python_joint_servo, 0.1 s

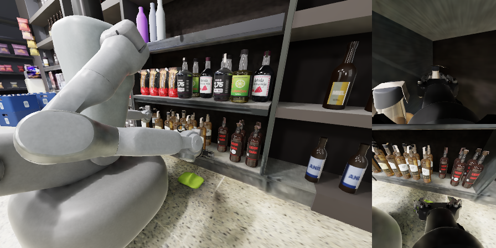R joints -107 76 56 114 8 -14 -32, 300 -342 127, 78 20 -59, 27 -96 3, 97. L joints 38 -73 -19 -57 -21 -14 -31, 721 451 231, 86 51 -1, 51 -86 1, 29. Camera -320 -655 517, 79 54 -29, 56 -83 0
right.servo_j([-1.874, 1.328, 0.979, 1.996, 0.142, -0.249, -0.558])
right.gripper.move(0.097)
left.servo_j([0.669, -1.269, -0.327, -0.995, -0.364, -0.240, -0.538])
left.gripper.move(0.029)

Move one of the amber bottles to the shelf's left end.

left.servo_j([0.668, -1.264, -0.312, -0.993, -0.367, -0.236, -0.540])
left.gripper.move(0.000)
